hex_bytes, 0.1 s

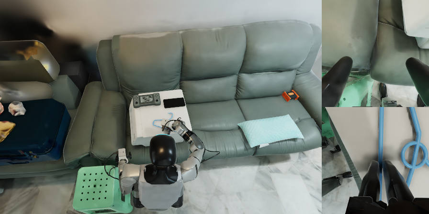R 21 1155 501, -46 86 22, 29 -9 95, 6. L -300 1291 360, -17 69 70, 98 7 17, 78. Camera 1904, -2 86 51, 100 2 0

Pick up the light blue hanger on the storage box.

8247FA81879A7EC8BBFFF800800800800800800000
